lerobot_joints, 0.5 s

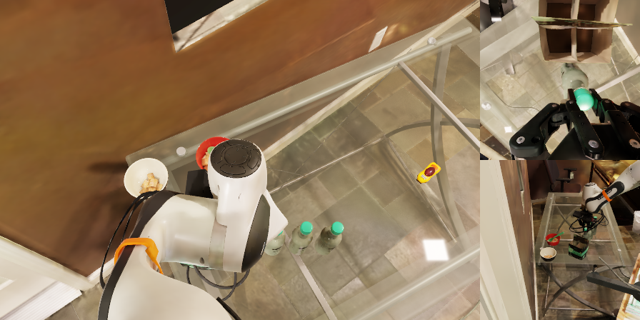R joints -4 2 -8 -134 -3 137 84, 501 -102 165, 0 -2 -100, 100 -4 0, 26. Camera 266 -104 958, 45 1 -89, 2 -100 -1
{"j1.pos": -3.5, "j2.pos": 2.1, "j3.pos": -7.5, "j4.pos": -134.0, "j5.pos": -2.7, "j6.pos": 136.9, "j7.pos": 83.9, "grip.pos": 30}

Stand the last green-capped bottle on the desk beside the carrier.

{"j1.pos": -3.9, "j2.pos": 3.9, "j3.pos": -7.6, "j4.pos": -134.1, "j5.pos": -0.6, "j6.pos": 139.1, "j7.pos": 81.1, "grip.pos": 0}
